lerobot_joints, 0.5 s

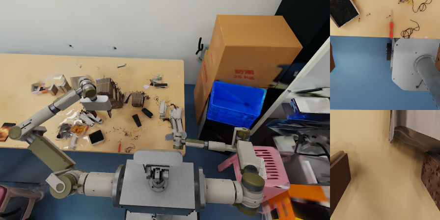R joints -36 77 -93 -147 -77 -107, 471 -65 20, 38 8 -92, 22 -98 0, 60. L joints -24 35 -107 -110 104 -57, 420 381 388, 0 -1 -100, 4 -100 1, 84. Camera -155 -31 1320, 56 3 -83, 5 -100 0
{"right_j1.pos": -36.1, "right_j2.pos": 77.0, "right_j3.pos": -93.2, "right_j4.pos": -147.3, "right_j5.pos": -77.1, "right_j6.pos": -107.0, "right_grip.pos": 72, "left_j1.pos": -24.2, "left_j2.pos": 35.2, "left_j3.pos": -107.1, "left_j4.pos": -109.9, "left_j5.pos": 104.0, "left_j6.pos": -57.4, "left_grip.pos": 100}

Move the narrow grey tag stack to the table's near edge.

{"right_j1.pos": -35.2, "right_j2.pos": 75.5, "right_j3.pos": -92.8, "right_j4.pos": -146.0, "right_j5.pos": -75.7, "right_j6.pos": -108.1, "right_grip.pos": 55, "left_j1.pos": -24.1, "left_j2.pos": 35.3, "left_j3.pos": -107.3, "left_j4.pos": -109.9, "left_j5.pos": 103.9, "left_j6.pos": -57.6, "left_grip.pos": 100}
